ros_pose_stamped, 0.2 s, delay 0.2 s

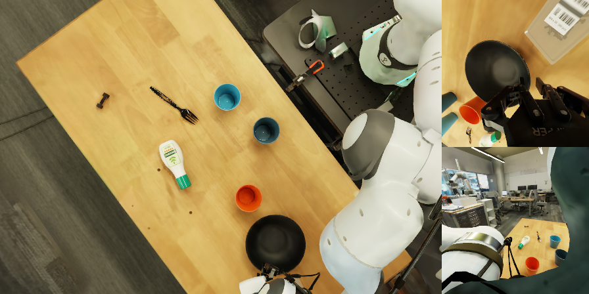R 615 293 64, -23 -13 -96, 84 48 -26, 28. Camera 545 -34 1166, -3 -3 -100, -81 58 1
pose: {position: {x: 0.6148, y: 0.2933, z: 0.0640}, orientation: {x: -0.498, y: -0.857, z: 0.115, w: 0.067}}
gripper: {position: 0.0284}

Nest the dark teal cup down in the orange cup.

pose: {position: {x: 0.6078, y: 0.2740, z: 0.1036}, orientation: {x: -0.536, y: -0.834, z: 0.108, w: 0.068}}
gripper: {position: 0.0278}
